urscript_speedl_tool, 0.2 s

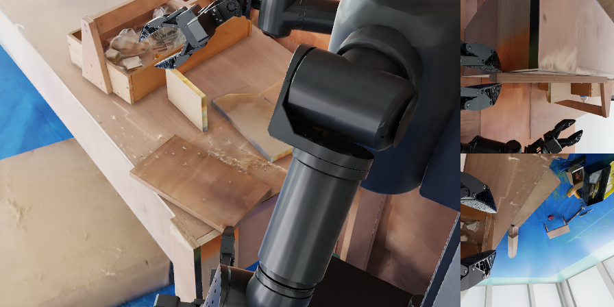R -189 820 1167, -82 58 7, -52 -78 36, 61. L -1 1027 798, 7 1 100, 0 -100 1, 17. Camera 1037, 0 70 71, 100 0 0

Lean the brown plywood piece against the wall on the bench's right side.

speedl(in_tool([0.000, 0.000, 0.000, 0.00, 0.00, 0.00]), a=5) # right
rq_move(89) # right
speedl(in_tool([-0.003, -0.002, 0.001, -0.03, 0.00, 0.00]), a=5) # left
rq_move(255) # left
